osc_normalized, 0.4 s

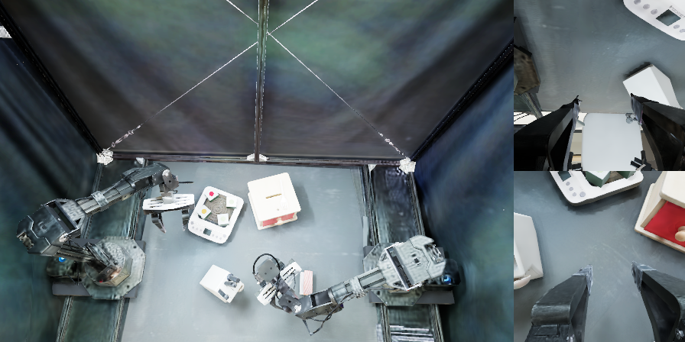R 3 -31 120, 66 44 -61, 66 -73 19, 38. L 102 257 153, -47 -7 -88, 18 -98 -2, 49. Camera -222 15 1254, 44 -1 -90, 2 -100 2

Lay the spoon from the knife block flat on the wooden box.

[-0.374, 0.155, -0.105, -0.036, 0.245, 0.238, -0.24, 0.000, 0.000, 0.000, 0.000, 0.000, 0.000, -0.55]
